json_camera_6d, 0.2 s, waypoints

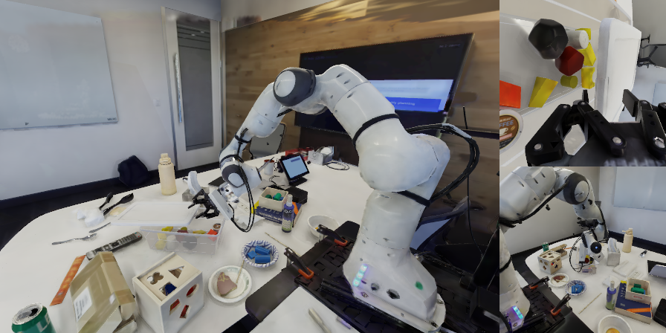R -250 203 971, -84 51 18, -54 -81 -22, 54. Camera 658, 3 -94 -34
{"arm": {"position": [-0.250, 0.203, 0.971], "rotation": [-0.038, 0.286, -0.957, -0.537, -0.814, -0.222], "gripper": 0.054}}

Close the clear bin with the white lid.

{"arm": {"position": [-0.251, 0.204, 0.970], "rotation": [-0.039, 0.278, -0.960, -0.539, -0.815, -0.213], "gripper": 0.053}}
